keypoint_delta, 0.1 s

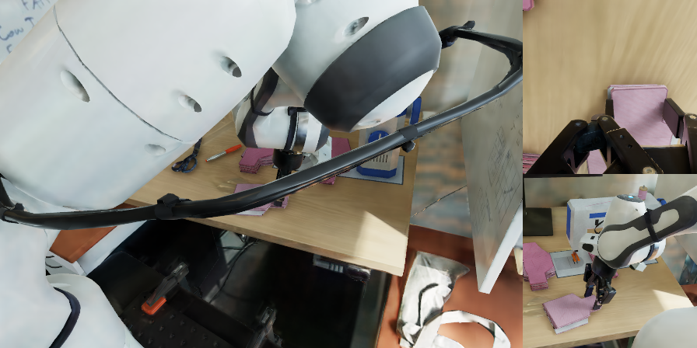R -15 585 669, -22 97 4, -18 0 -98, 53. Camera 610, -7 60 80, 99 11 0

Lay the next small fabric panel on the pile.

R488457502496501483503501518
